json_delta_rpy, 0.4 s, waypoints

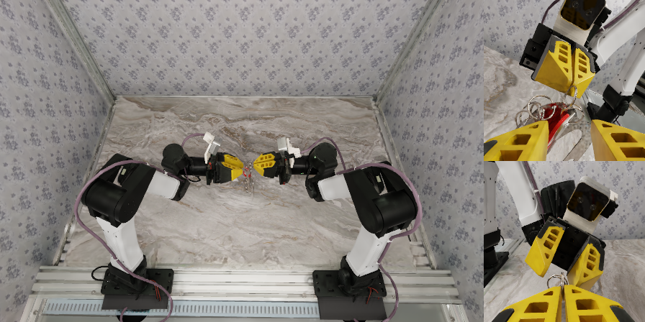R 285 -37 200, -3 100 5, 100 3 -2, 2. L 281 10 185, -7 -100 5, -86 9 51, 28. Camera -118 -2 871, 53 1 -85, 1 -100 0

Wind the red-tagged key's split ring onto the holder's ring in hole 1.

{"right": {"rotation": {"roll": -0.2, "pitch": -0.1, "yaw": -0.4}, "grip": 0.00}, "left": {"position": {"x": 1.7, "y": -0.4, "z": 1.1}, "rotation": {"roll": 0.1, "pitch": -0.7, "yaw": -0.1}}}
